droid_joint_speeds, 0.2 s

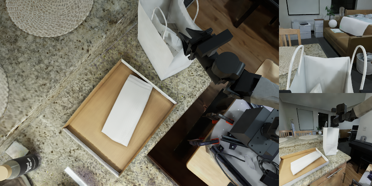R joints 8 91 62 22 29 2, 491 -7 353, 93 -35 -10, -35 -94 1, 24. Camera 422 309 1066, 8 -11 -99, -78 -63 0

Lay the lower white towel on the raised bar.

[0.09, -0.20, -0.16, -0.06, 0.09, 0.01, 0.67]
